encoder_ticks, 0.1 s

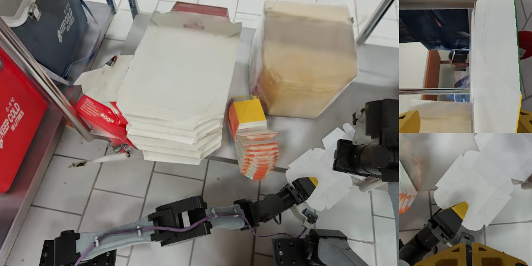R joints -4 61 78 -86 6 9, 191 -359 259, 35 -13 -93, -24 -97 4, 0. L joints -78 173 122 52 -15 90, 196 -362 15, 46 -89 2, 1 -2 -100, 60. Camera -34 -18 875, 43 0 -90, -1 -100 0
2007,2738,2931,1069,2116,2151,0,1162,4012,3439,2635,1873,3072,60

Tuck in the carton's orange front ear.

2007,2738,2931,1068,2116,2151,0,1167,4039,3496,2575,1877,3072,56
